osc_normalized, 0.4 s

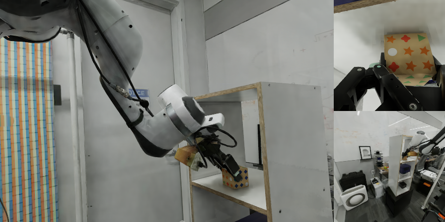R 683 -53 33, 56 -18 -81, 31 95 1, 58. Camera 158 -469 226, 57 82 4, 82 -56 -6

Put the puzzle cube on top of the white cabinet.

[0.003, -0.001, -0.001, 0.003, 0.005, 0.000, 0.59]
